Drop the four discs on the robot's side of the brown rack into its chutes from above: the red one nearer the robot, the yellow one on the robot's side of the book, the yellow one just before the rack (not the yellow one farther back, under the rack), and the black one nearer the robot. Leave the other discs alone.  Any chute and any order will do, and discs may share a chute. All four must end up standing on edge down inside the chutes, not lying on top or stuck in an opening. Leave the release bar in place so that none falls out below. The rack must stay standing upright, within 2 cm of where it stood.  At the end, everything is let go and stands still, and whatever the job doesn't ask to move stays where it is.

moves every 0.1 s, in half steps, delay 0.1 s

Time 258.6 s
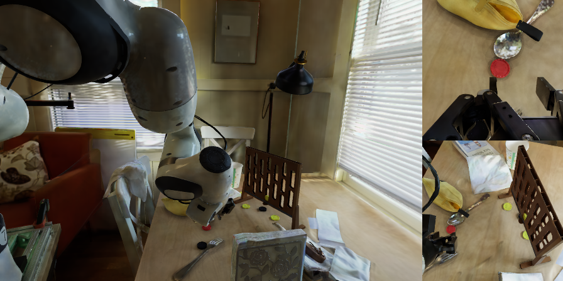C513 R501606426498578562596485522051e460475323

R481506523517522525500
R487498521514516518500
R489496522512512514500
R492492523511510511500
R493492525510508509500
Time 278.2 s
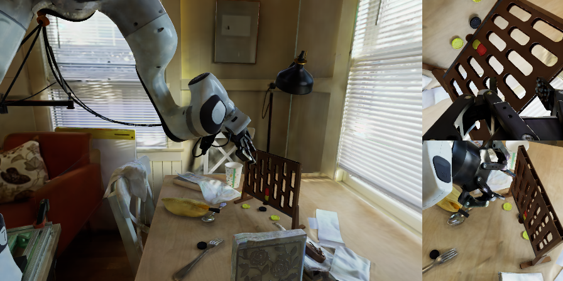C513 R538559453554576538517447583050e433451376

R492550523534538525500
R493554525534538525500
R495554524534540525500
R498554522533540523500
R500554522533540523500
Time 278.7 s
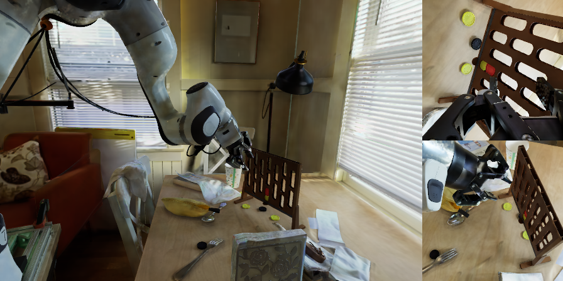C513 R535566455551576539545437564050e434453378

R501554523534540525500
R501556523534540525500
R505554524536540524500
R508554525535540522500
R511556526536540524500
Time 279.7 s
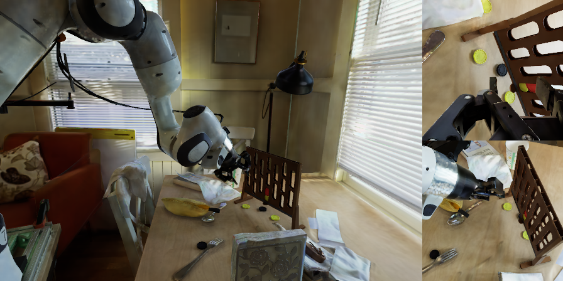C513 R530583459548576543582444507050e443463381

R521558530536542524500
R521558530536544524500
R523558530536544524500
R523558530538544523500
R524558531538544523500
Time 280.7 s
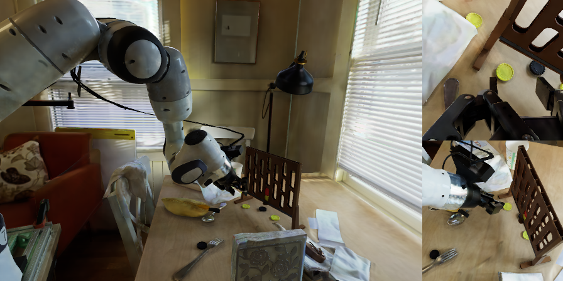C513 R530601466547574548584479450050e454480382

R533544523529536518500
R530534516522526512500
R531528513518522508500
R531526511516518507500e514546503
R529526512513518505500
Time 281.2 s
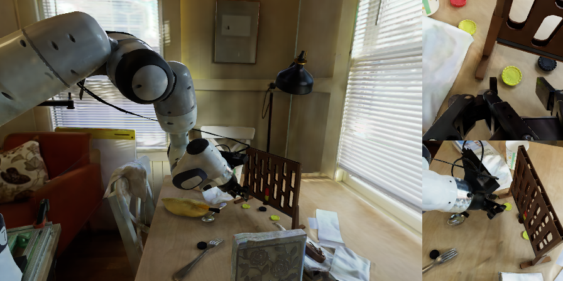C513 R532606469548572550577493436050e457488381

R527526513511516506500
R527528513510514504500
R524526512510512503500
R523522510507510501500
R521518509507508501500
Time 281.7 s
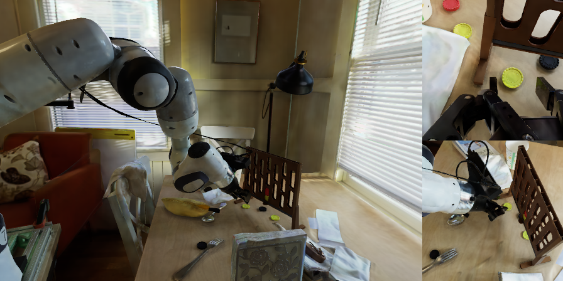C513 R533609469548572550573498432050e458491382

R518514508504506500500
R518512508504506500500
R518512508504506500500
R516512507504504500500
R510510504
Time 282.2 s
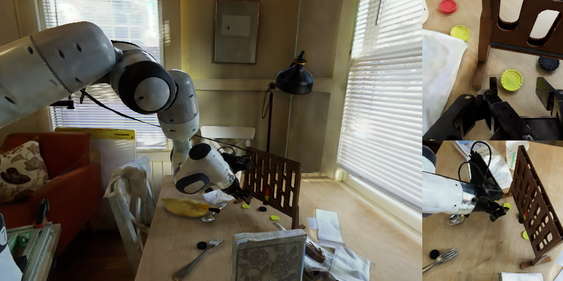C513 R535610470549571550572499430050e458493382

R505506502
hold
hold
R498494501
R497494499
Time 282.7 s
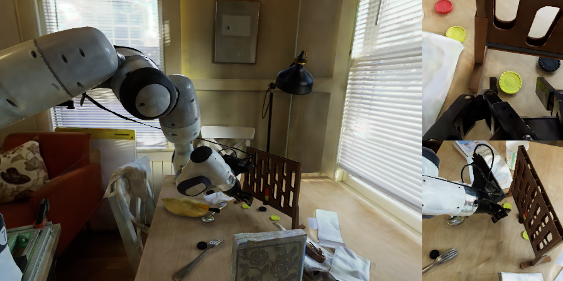C513 R536611471550571550571500430050e459495383

R497496499
R497498497
R497498497
R498498496
R498500496
R498500494
R497500497
R497500497
R495500498
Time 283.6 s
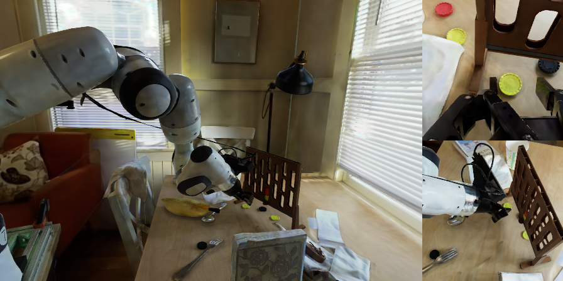C513 R536611471550571550571500430050e459495382

R495500498
hold
hold
hold
hold
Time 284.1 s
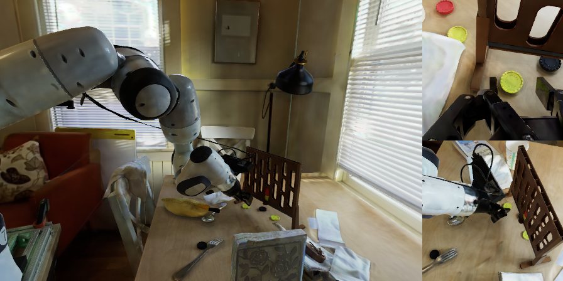C513 R536611471549571550571501430050e459495382

hold
R506506504
R510512509
R512518514
R512518514
R516524517
R517528519
R517532521
R517532521
R517532519
R517534519
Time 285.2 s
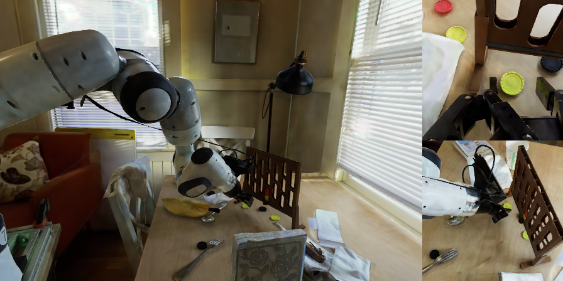C513 R537613471549571551571501429050e459497383

R515530515
R515526515
R512522514
R512518514
R512518513
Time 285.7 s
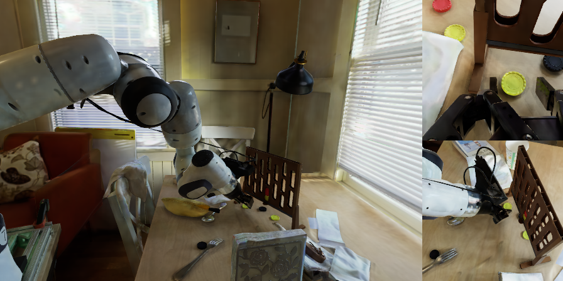C513 R537615472549571551571502429050e459499383

R512518513
R513514510
R512510508
R510504504
R507500501
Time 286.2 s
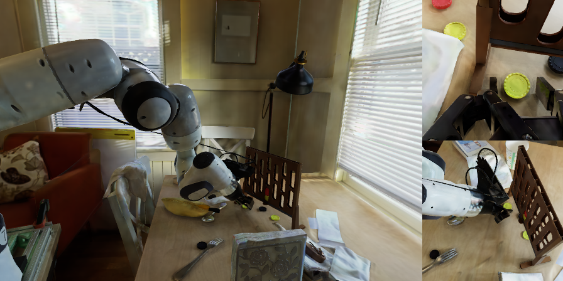C513 R538617473549571551571500430050e459501385

R504496498
R499496498
R497498497
R497498497
R497498497
R497498497
R497498497
R497498497
R497498497
R497498497498502501460
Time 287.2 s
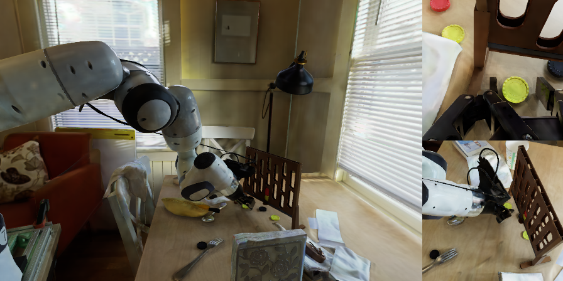C513 R539617474550571551571500430050e459502385

R497498497498502501460
R496498500500500500460
R496500500500500500461
R496500500500500500471
R495500498500500500471
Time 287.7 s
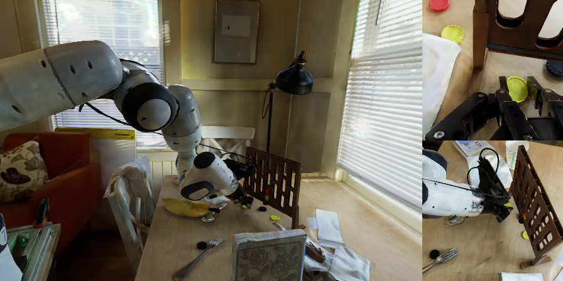C513 R539617474550571550571500429029e458502386

R495500498500500500471
hold
hold
hold
hold
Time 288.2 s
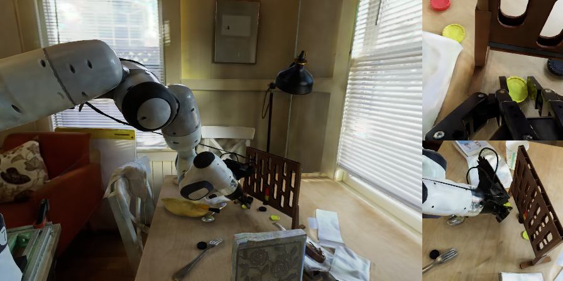C513 R538617474550571550571500430029e458502386

hold
hold
hold
hold
hold
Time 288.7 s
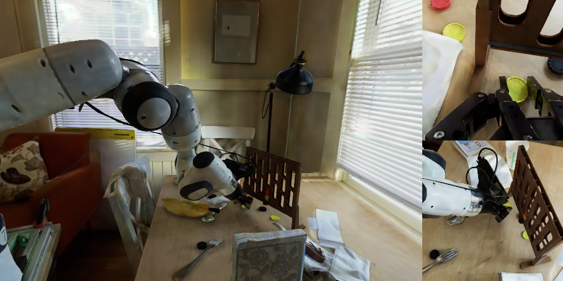C513 R538617473550571550571500430029e458501385

R495488493497496499490
R488474486494494496490
R483460479487482488490
R481446475477470481490
R482440473471462477490
R482436473469460476490
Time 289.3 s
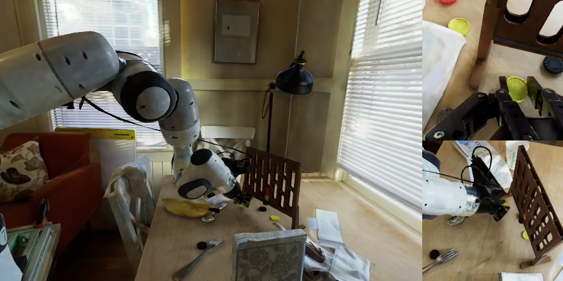C513 R536613471550571549576492436029e458496385

R481434475468458474490
R481436480466458475490
R482436482466456475490
R484436483465456478490
R487436484465456478490
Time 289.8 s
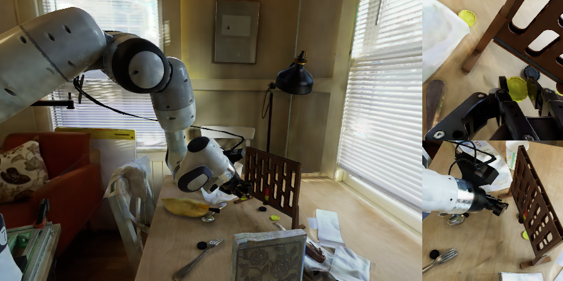C513 R535602466550572548585468459029e454483384

R491434484465456478490
R494434485464456476490
R493434488464456476490
R494436490464454476490
R494436492464454476490
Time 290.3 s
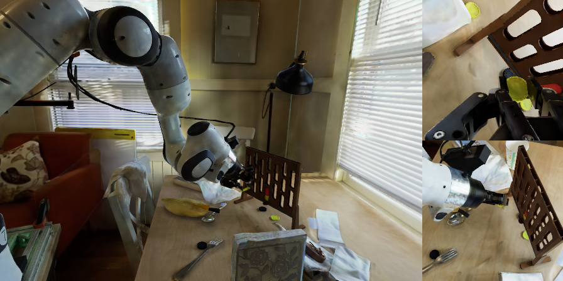C513 R535591462550573546585449488029e448472383

R496436491464454476490
R499436492464456476490
R500438494464456476490
R500438496464456476490
R500438496464454476490
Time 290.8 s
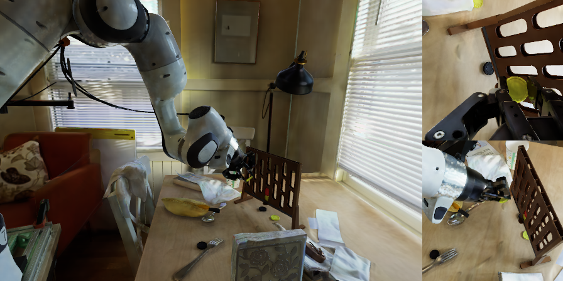C513 R537580459551574543575437520029e443464381

R503438497464454476490
R505438496464454476490
R507438497463454474490
R508440499463454474490
R511442500463456474490
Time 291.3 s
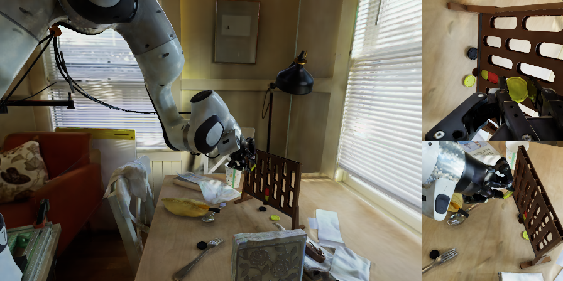C513 R539569457552575542556434550029e439457378

R512444502463456474490
R514446503463454474490
R516448507463454474490
R522448506463454472490
R527450508463454472490
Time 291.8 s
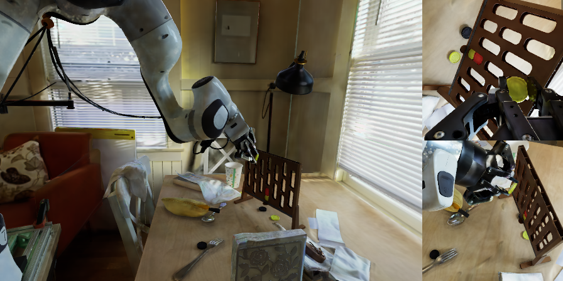C513 R540560455553575540531439573029e436452375

R532452509463454472490
R535456512463454472490
R536458513464454471490
R537462517465454473490
R536466520465454473490
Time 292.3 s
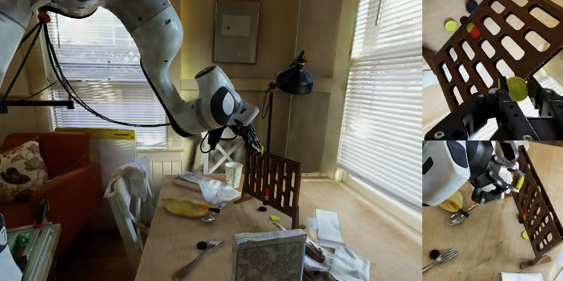C513 R544553454555574538501454589029e435450372

R537474522464454471490e518512497
R538478523464454471490e519516503
R538490525464454471490
R540498529464454471490
R540508529467458472490
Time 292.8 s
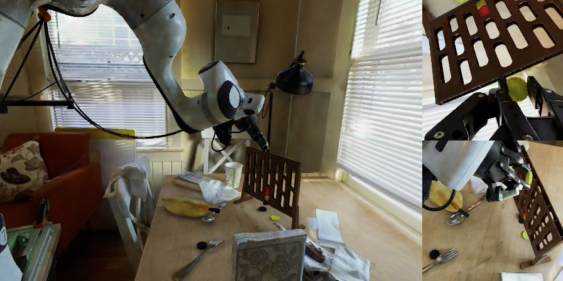C513 R548549454557573538472474593029e437451370

R542512528472462475490
R542514528473464476490
R536508529482472482490
R534508529485476485490
R534508529487478484490
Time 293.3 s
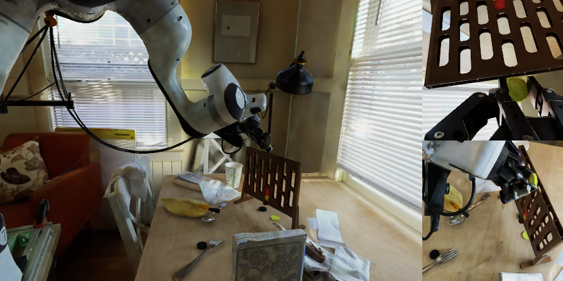C513 R550551455558573537454491588029e439453371

R531508528488480486490
R528504527491484489490
R525500529494486490490
R522498528496488491490
R522496528497490493490
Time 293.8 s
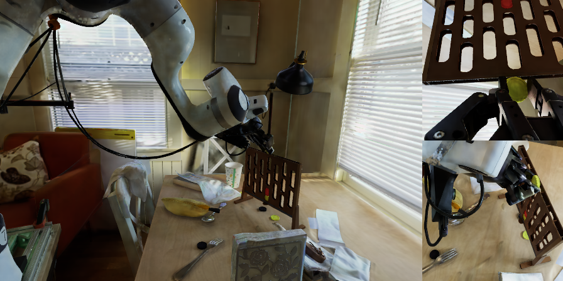C513 R552553455558573537449497586029e441455372

R521496526497490493490
R519496525500492494490
R513498521500494496490
R508498514
R503498507
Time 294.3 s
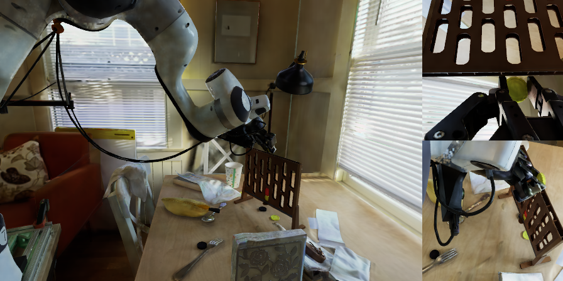C513 R554553458559571538446500584029e442457373

hold
R498496496
R498498494
R498498494
R496498495
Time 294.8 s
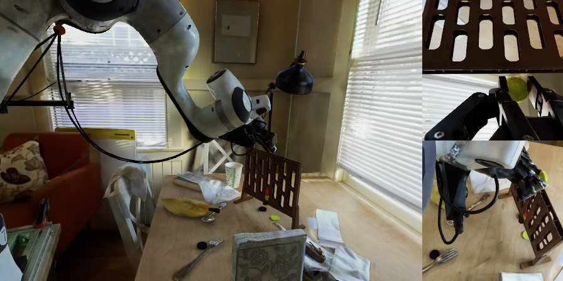C513 R555553459559571539445500584029e443458373

R496500495
R495500498
R495500498
R495500498
R495500498
R497502497
R497504497
R497504497
R497504497
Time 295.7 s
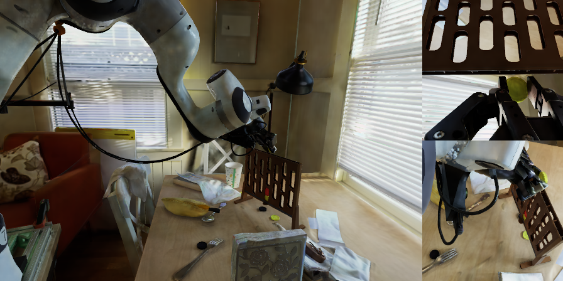C513 R555553459559571539445500584029e443458373

R499504498
R499504498
R499504498
R501504497
R502504499
R502506499
R502508499
R502510499
R503512501
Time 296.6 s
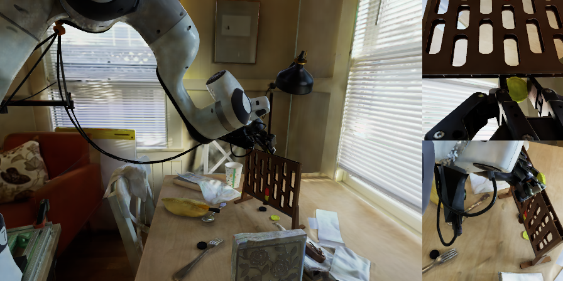C513 R554554459559571539445500583029e443458373

R503510503
R503508503
R504506505
R504506505
R504506505
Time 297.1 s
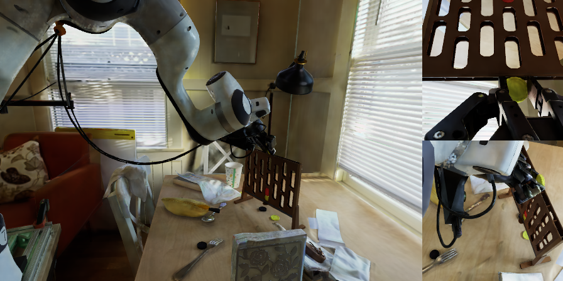C513 R554554458559571539445500583029e443458373

R504504505
R504504505
R503504503
R503504503
R503504503
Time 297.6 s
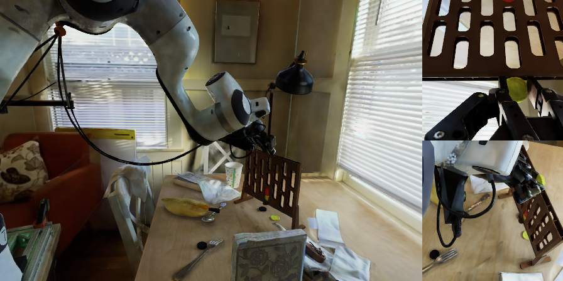C513 R554554458559571539445500584029e443458374

R503504503
R503504501
R501504502
hold
R502492499
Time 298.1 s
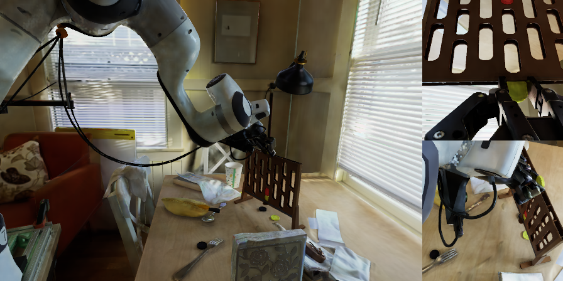C513 R554556459559571539445500584029e443459374

R502492499
R501492497500500500522
R499494498500500500522
R499496498500500500522
R498496496500500500515
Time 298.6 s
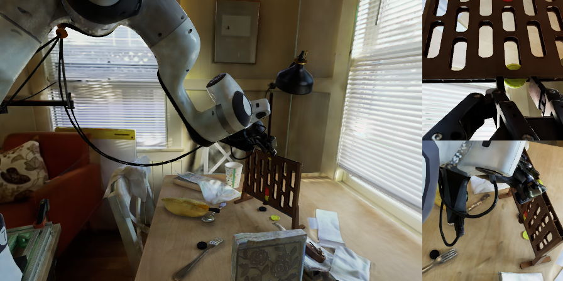C513 R555555459559571539445500584040e443459374

R498498496500500500506
R498498496
R498498496
R498498496
R498498496
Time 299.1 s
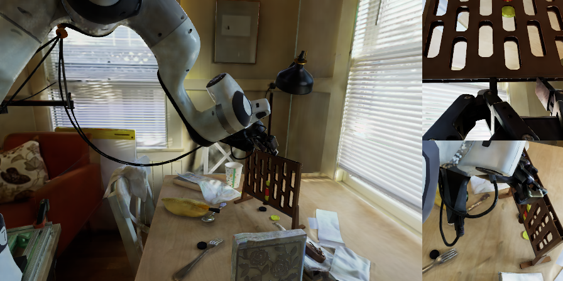C513 R555555459559571539445500584050e443459374

R498498496
R498498496
R497498497
R497498497
hold
R497500497
R497502497
R497502497
R496502500
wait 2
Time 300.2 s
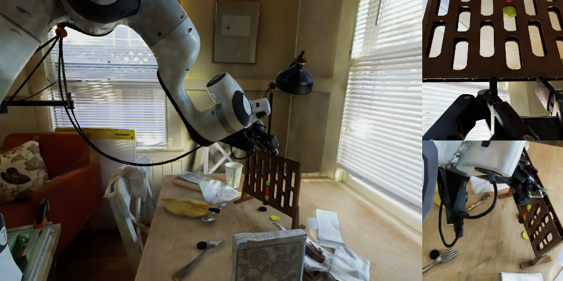C513 R555555459559571539445500584050e443458374

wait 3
R490492496
R480486489
R469490476499504507500
R460494465497508514500
R451506455495514530500
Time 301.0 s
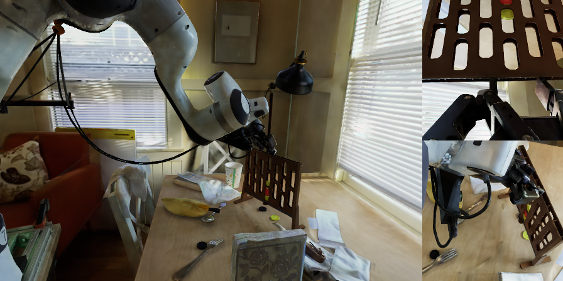C513 R552554457558571539445499584050e442456372

R446516447493520542500
R441526440492520549500
R436536438491518551500
R433546437493518551500
R431552437493516551500
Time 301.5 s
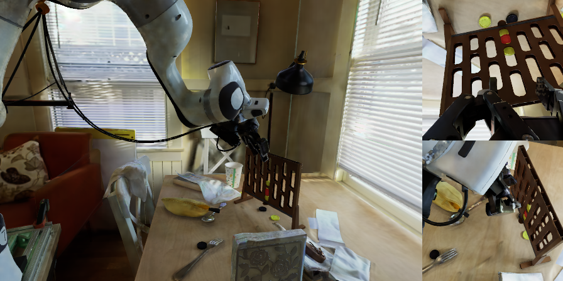C513 R543558447543586529460489591050e441451361

R447540455496512538500
R449540456495510536500
R449544454496512538500
R454536461497510536500
R454540461500512537500
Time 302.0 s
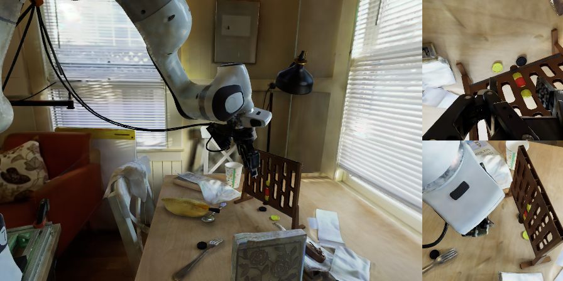C513 R533567437523595522474485595050e442450355

R451544460501512539500
R456542466502510536500
R456548466503510538500
R452554468501512540500
R457550474503512538500
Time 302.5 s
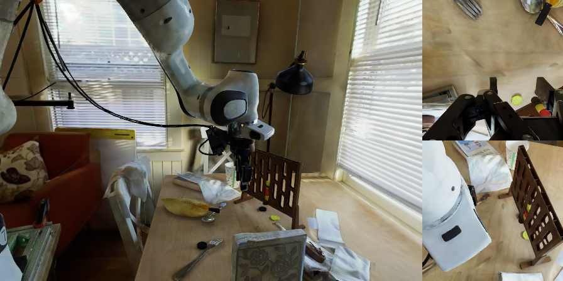C513 R524576426504599517487484598050e443451352

R458552476503512540500
R455554475504514542500
R465546484506512536500
R467550483507514538500
R465554484507516543500
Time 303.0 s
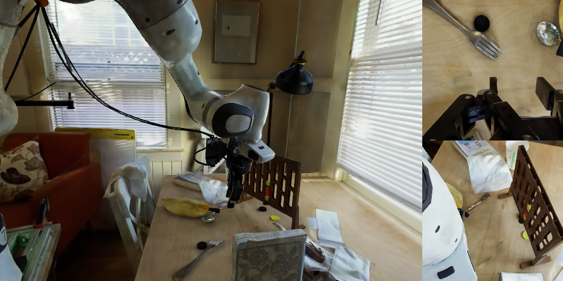C513 R515586417484598514500486599050e447454349

R473546492507514538500e543546493
R474550489506518541500e547556494
R471556486503518544500
R479544496504514535500
R481548501505516539500
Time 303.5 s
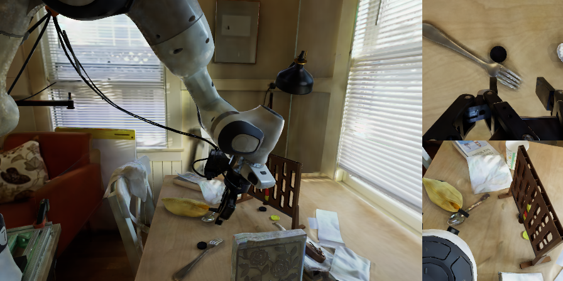C513 R506595409464592515513489599050e452460347

R480548504504520542500
R486540508504518537500
R490540513504518535500
R492536516504518535500
R492532518503518533500
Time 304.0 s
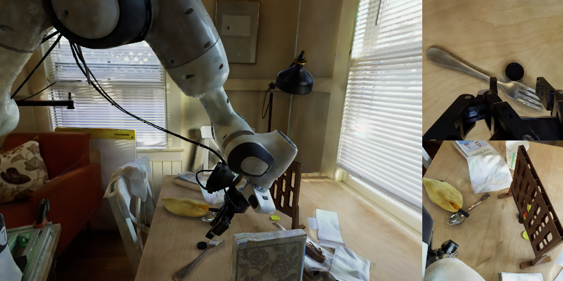C513 R500603405447583517523495597050e459468345

R498528520505516528500
R501524523505514524500
R502520525506512519500
R502516527505510517500
R502516527505510517500
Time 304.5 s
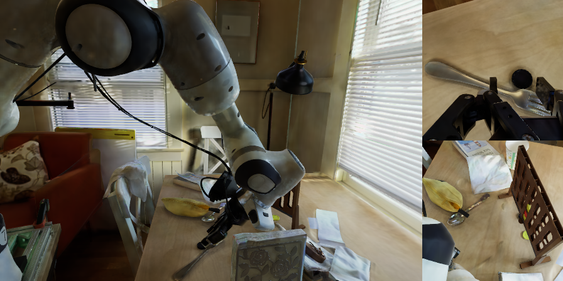C513 R497608405438576520530499595050e463476345

R502516525505510517500
R504514524505508513500
R505510524505506511500
R507504523506506508500
R510500524505504507500
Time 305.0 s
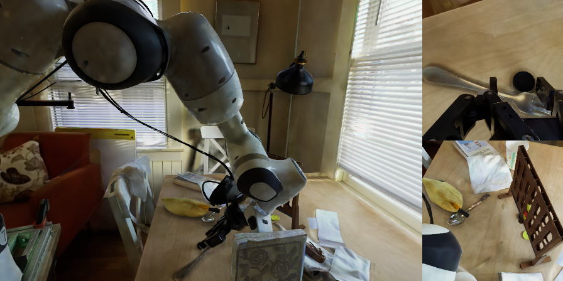C513 R496611405435573521532501595050e465480344

R509500522505504507500
R509500522505504507500
R509502518504504505500
R507504512
R505504507
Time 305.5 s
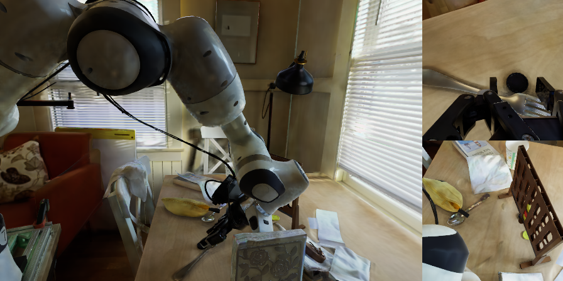C513 R497610408434571524534500594050e465481345

hold
hold
hold
R498496496
R498498496
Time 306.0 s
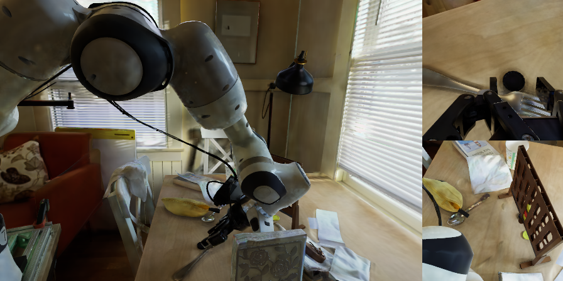C513 R498611409433570524534500594050e466483346

R498498496
R497498497
R497496499
R497496499
R497496499
R490506502
R483512507
R480518508
R484518509
R489520509
R491524510
R491526510
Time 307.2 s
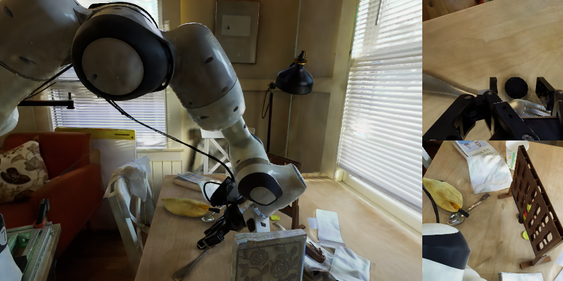C513 R495612409432570523533501594050e466483346

R493526509
R495528509
R497530508
R499526507
R500522506
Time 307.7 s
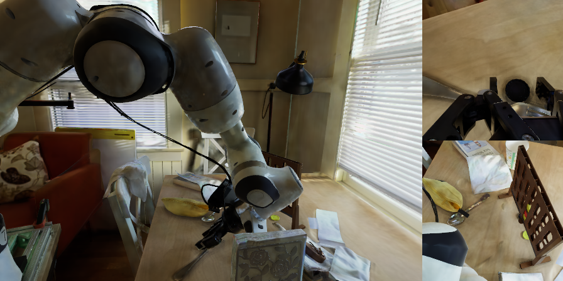C513 R493614410432570523534501594050e466484346

R500518506
R502516506
R502514506
R502514506
R500512504
